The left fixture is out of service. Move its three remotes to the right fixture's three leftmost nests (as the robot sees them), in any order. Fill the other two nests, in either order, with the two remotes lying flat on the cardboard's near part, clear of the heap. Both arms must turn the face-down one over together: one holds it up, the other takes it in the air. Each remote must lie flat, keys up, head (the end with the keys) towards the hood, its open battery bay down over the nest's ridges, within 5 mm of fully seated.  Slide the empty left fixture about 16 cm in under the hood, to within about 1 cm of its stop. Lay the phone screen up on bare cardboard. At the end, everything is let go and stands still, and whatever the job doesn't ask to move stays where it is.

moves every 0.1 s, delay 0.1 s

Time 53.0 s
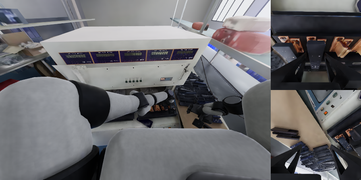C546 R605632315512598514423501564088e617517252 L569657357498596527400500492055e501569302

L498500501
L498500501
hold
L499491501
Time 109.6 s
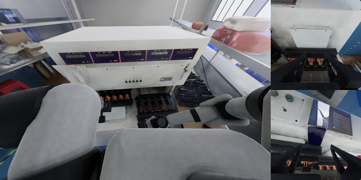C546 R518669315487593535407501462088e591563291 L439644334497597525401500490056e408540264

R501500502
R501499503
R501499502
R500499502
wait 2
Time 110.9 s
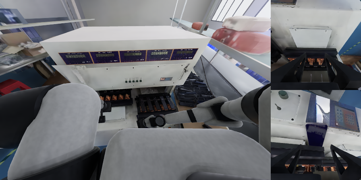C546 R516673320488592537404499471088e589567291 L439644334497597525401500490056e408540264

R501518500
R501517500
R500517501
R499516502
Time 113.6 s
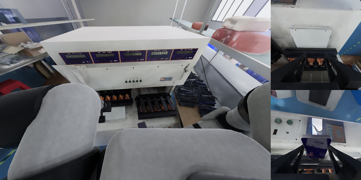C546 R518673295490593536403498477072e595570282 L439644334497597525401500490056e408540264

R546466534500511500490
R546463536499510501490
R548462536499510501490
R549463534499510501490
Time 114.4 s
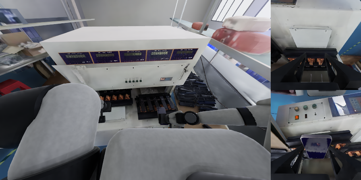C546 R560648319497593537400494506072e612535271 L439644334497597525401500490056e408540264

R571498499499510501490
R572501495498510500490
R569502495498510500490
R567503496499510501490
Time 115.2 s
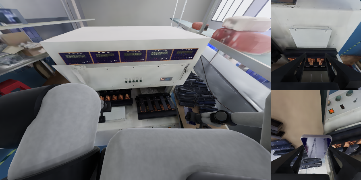C546 R617653319505593536405493529072e615531263 L439644334497597525401500490056e408540264

R526531505499504502490
R512533502499503502490
R500528498499502502490
R496521498
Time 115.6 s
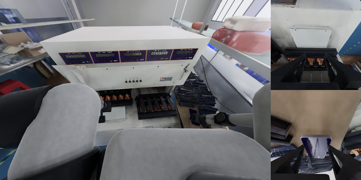C546 R625665320505594535406493532072e615540268 L439644334497597525401500490056e408540264

R497509501
R501501503
R499498503
R500498501
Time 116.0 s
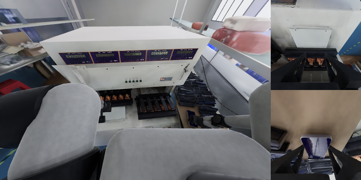C546 R624668320504594535406492532072e614543269 L439644334497597525401500490056e408540264

R500498501
R499498501
hold
hold
hold
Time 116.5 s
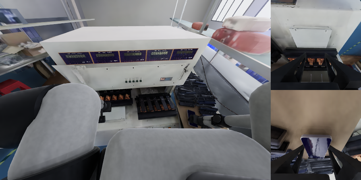C546 R624667321504594535406492533072e614544269 L439644334497597525401500490056e408540264

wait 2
R500503500
R500506500
R500509500
R500509500
R499506500
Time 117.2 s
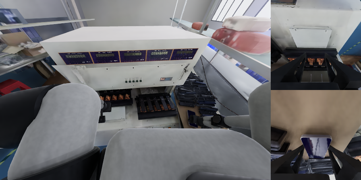C546 R625669320505594535406492534072e614544269 L439644334497597525401500490056e408540264

R499503501
hold
hold
hold
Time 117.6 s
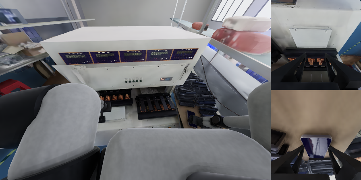C546 R625669320505594535406492534072e614545270 L439644334497597525401500490056e408540264

R499501501500499501518
R499501500500499501518
R500501499499499500515
R500502497
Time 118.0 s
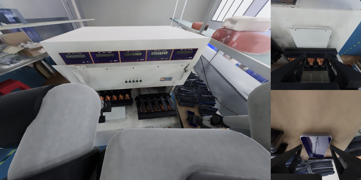C546 R625669321504593536406491534088e614546270 L439644334497597525401500490056e408540264

R500501497
R500500498
hold
R501493499
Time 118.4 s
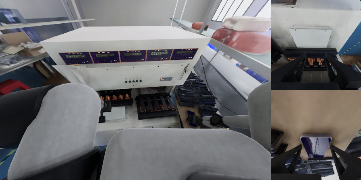C546 R625669321504593535406491533088e614545270 L439644334497597525401500490056e408540264

R501485499
R500471500
R503462500
R505457496
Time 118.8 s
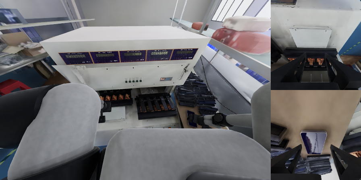C546 R623663320502594535405491531088e615539268 L439644334497597525401500490056e408540264

R506457492
R506463488
R506469488
R504478490
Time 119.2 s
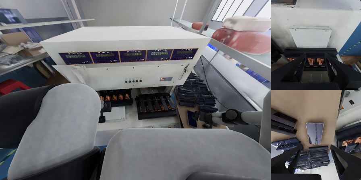C546 R625646317503594535406491532088e616526260 L439644334497597525401500490056e408540264

R503485493
R501492496
R499497498
hold
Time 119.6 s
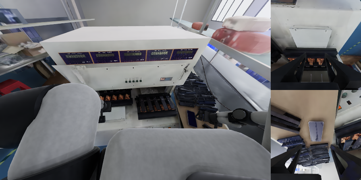C546 R625642315503593535406491533088e616522257 L439644334497597525401500490056e408540264

hold
hold
hold
hold
hold
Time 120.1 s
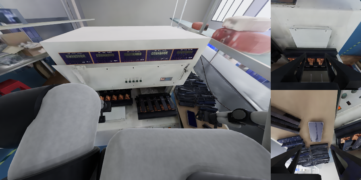C546 R625642315503594535406491533088e616522257 L439644334497597525401500490056e408540264

hold
hold
hold
hold
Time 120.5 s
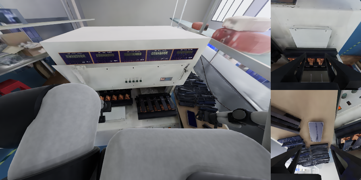C546 R625642315504594535406491533088e616522256 L439644334497597525401500490056e408540264

hold
hold
hold
hold
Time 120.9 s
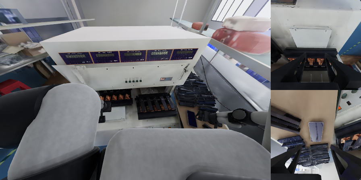C546 R625642315504594535406491533088e616522256 L439644334497597525401500490056e408540264

hold
hold
hold
hold
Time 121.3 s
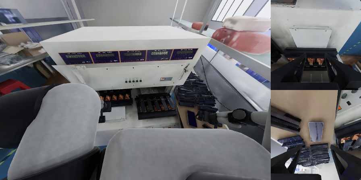C546 R625642315504594535406491533088e616522256 L439644334497597525401500490056e408540264

done
